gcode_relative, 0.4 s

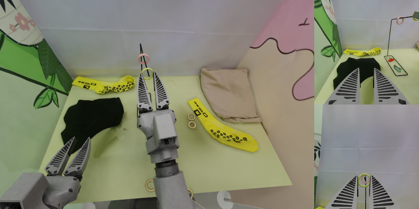R 570 26 292, 97 16 19, 16 -99 0, 32. L 420 244 151, 91 -5 -41, -5 -100 0, 37. Base. Head 0 54. Camera 289 33 586, 53 -8 -85, -6 -100 6

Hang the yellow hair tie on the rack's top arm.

T1 G91 G1 X39.1 Y7.1 Z-5.7 A0.0 B0.0 C0.0 S20.9
T2 G91 G1 X0.0 Y0.0 Z0.0 A0.0 B0.0 C0.0 S37.8
